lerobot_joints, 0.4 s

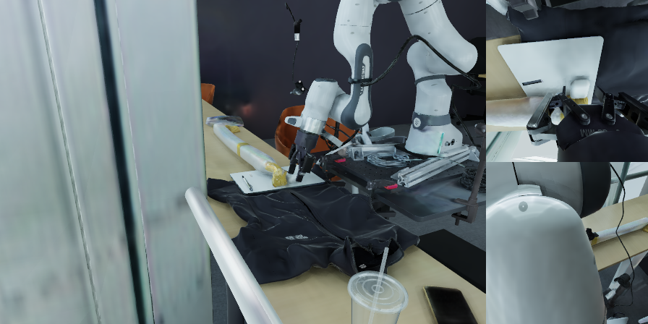R joints -5 32 -4 -143 -10 192 8, 497 -62 43, 26 -3 -97, 11 99 0, 72. Camera 1060 985 534, -31 -88 -35, -94 33 0
{"j1.pos": -4.9, "j2.pos": 31.7, "j3.pos": -4.3, "j4.pos": -143.4, "j5.pos": -10.0, "j6.pos": 192.1, "j7.pos": 7.8, "grip.pos": 81}

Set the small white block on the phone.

{"j1.pos": -4.6, "j2.pos": 33.5, "j3.pos": -4.5, "j4.pos": -142.0, "j5.pos": -9.9, "j6.pos": 192.7, "j7.pos": 8.3, "grip.pos": 35}
